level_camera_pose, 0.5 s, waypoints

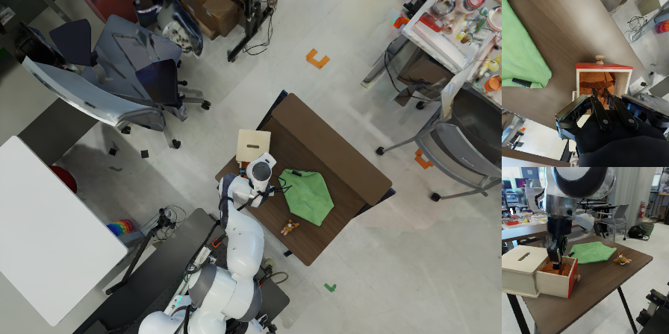R 6 1428 150, -8 99 10, -100 -8 0, 23. Camera 1517, 0 99 12, 100 0 0
R502857287492599510400492500023

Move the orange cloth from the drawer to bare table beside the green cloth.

R502841286489597477401490503000
